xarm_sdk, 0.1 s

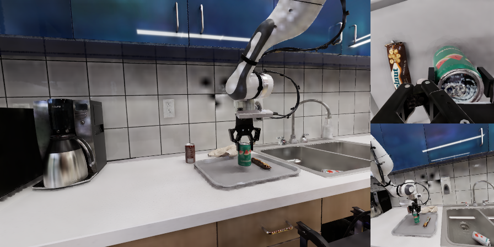R 539 9 103, -1 0 -100, 21 98 0, 58. Camera -58 426 282, 97 -23 -7, -23 -97 -4
arm.set_servo_cartesian([539.2, 9.0, 102.7, -179.9, -0.4, 167.6])
arm.set_gripper_position(562)

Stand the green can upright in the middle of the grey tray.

arm.set_servo_cartesian([550.6, 9.6, 91.6, -179.9, -0.1, 167.9])
arm.set_gripper_position(173)
